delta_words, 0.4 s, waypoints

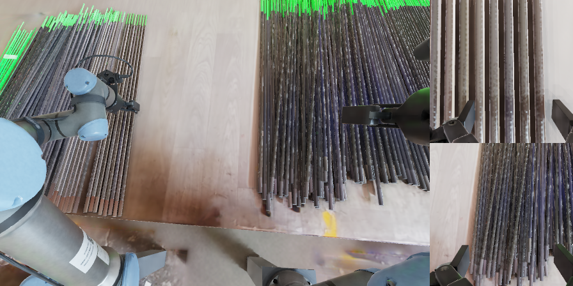R 269 368 199, 1 87 49, 100 2 -4, 88. L -387 786 465, 0 97 25, 100 0 2, 80. Camera 796, -3 93 38, 100 3 0

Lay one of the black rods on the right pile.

L left 1 up 1 tipaway 0 close 9
